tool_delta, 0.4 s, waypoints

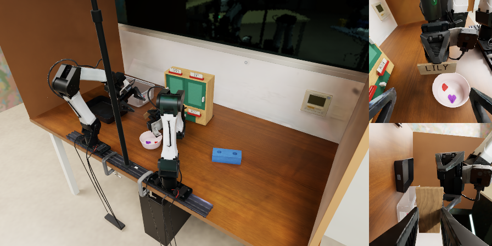R -178 723 1115, -86 -1 50, -3 -100 -7, 29. L -244 692 1160, 85 36 -40, -48 19 -85, 92. Camera 901, 0 57 82, 100 1 0

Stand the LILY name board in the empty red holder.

R490503513498503487471 L500500500500500500501
